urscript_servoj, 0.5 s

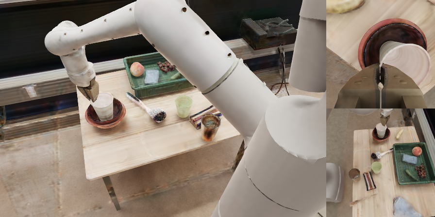R joints 46 54 22 56 -15 82 -70, 603 317 122, -10 -11 -99, -68 -72 15, 8. Camera -108 255 754, 65 -22 -72, -31 -95 0
servoj([0.7968, 0.9414, 0.3821, 0.9792, -0.2652, 1.4278, -1.2294])
rq_move(243)

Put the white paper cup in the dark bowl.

servoj([0.7942, 0.9445, 0.3835, 0.9793, -0.2681, 1.4263, -1.2275])
rq_move(181)
